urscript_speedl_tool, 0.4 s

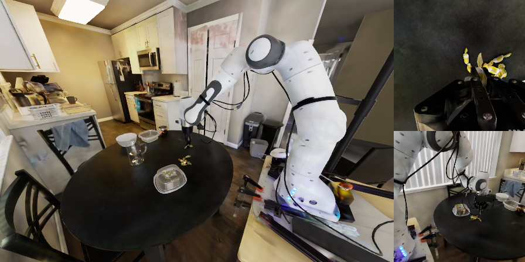R -63 462 758, -1 100 2, 22 2 -98, 11. Camera 573, 0 41 91, 100 -1 0

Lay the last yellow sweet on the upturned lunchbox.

speedl(in_tool([-0.198, 0.179, 0.006, 0.01, 0.00, -0.22]), a=5)
rq_move(254)
